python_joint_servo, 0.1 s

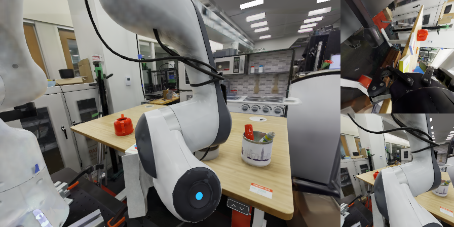R joints -55 23 -3 -150 69 114 -83, 304 -129 20, 55 70 -45, 30 34 89, 89. Camera -24 -431 331, 79 55 -28, 55 -83 -8
arm.servo_j([-0.966, 0.404, -0.046, -2.612, 1.196, 1.982, -1.455])
arm.gripper.move(0.089)

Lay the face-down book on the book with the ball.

arm.servo_j([-0.962, 0.439, -0.034, -2.597, 1.245, 2.012, -1.496])
